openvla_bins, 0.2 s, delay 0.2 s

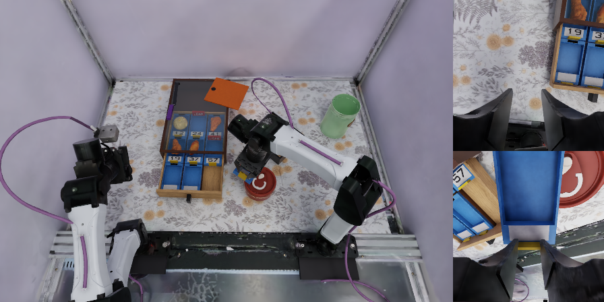R 61 66 880, -4 34 94, 82 55 -16, 30. L -316 55 834, -3 -27 96, 100 -9 1, 38. Camera 966, -2 -49 -87

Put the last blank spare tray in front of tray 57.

105 131 127 124 110 107 0 128 128 128 128 128 128 112
